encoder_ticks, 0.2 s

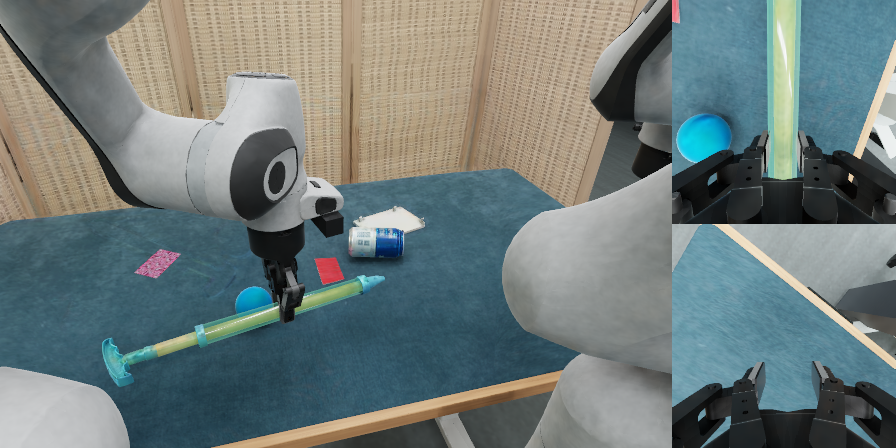R joints -32 -23 -17 -160 -10 138 57, 245 -524 183, 1 -1 -100, -61 79 -1, 42. L joints -15 -5 -23 -156 -6 150 1, 315 12 111, -2 0 -100, -98 -19 2, 24. Camera -147 54 543, 82 -22 -53, -26 -97 0
1679,1784,1852,229,1931,3620,2697,42,1876,1985,1791,270,1984,3755,2062,24

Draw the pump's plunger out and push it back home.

1675,1795,1850,243,1934,3606,2675,42,1871,2031,1776,242,2022,3840,2084,0
